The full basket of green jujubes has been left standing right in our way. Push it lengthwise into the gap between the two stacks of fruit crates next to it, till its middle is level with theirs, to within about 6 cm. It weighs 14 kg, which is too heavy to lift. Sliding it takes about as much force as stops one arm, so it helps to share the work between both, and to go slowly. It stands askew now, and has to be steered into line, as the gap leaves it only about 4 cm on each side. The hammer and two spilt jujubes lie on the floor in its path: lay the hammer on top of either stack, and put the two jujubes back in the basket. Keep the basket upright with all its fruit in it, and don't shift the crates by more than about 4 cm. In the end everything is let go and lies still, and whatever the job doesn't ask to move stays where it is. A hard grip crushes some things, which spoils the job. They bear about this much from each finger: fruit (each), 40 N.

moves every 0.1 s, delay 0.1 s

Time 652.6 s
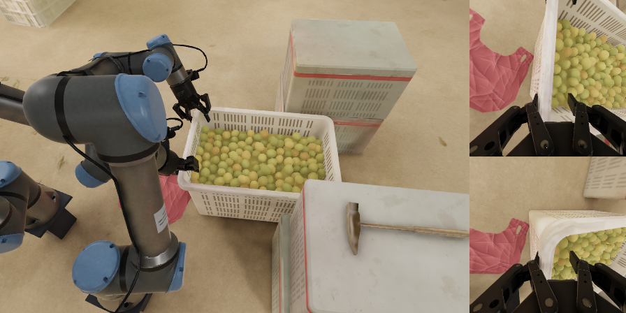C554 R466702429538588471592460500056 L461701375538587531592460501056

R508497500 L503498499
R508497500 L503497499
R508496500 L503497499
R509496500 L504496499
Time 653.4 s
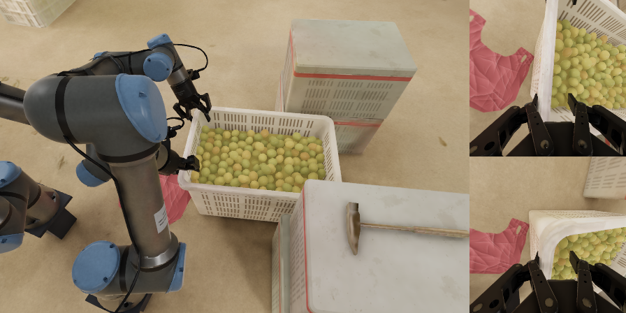C554 R467702429538588471592460500057 L461701375537588531592461501057

R509494499 L505494499
R510493499 L505494499
R509494499 L505494499
R510493499 L505494499
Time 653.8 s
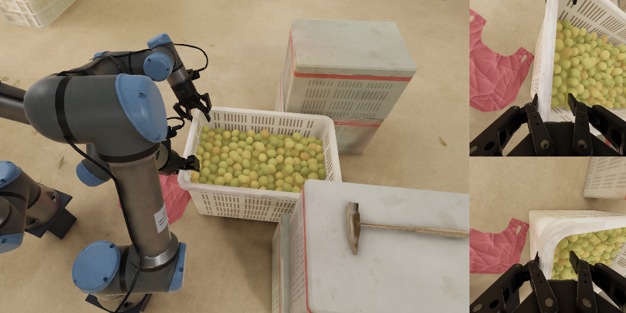C554 R467701429538588471592460500057 L461700375536588531592462501057

R510494499 L505494499
R510494499 L505494499
R509495499 L505495498
R510495499 L505495498
R510495499 L505495498
R510495499 L506496499
R510495499 L506496498
R510495499 L506496498
R510495499 L506495498
R510495499 L506495499
R510495499 L506495498
R510495499 L506496498
R510495499 L506496498
R510496499 L506496499
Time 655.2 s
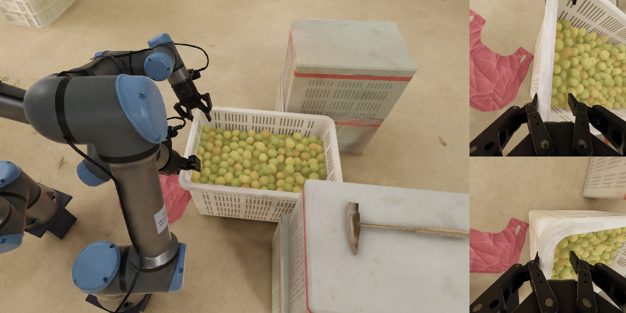C554 R467701429538588471592461500057 L462700375536588531592462501057

R500500500500500500500 L500500500500500500500
R500500500 L500500500
L497498503
R493503504 L498499503
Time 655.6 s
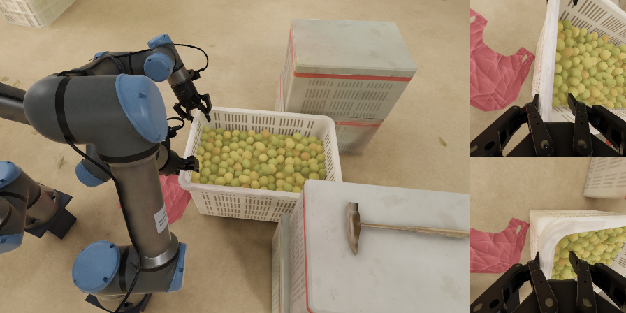C554 R467702429538588471592461500056 L461700375536588531592462501056

R495502502 L497500502
R497501502
hold
hold
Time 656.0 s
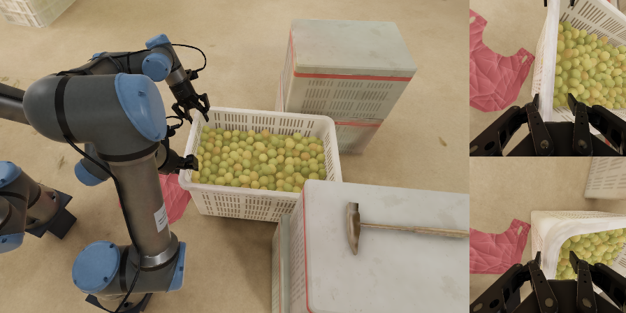C554 R465702430538588471592460500056 L460700376536588531592461501056

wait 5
R501500500500500499500 L501501500500500499500
R503500499 L502502499500501498500
R504500499 L502504499
R504500498 L501504500
R504499499 L500504501
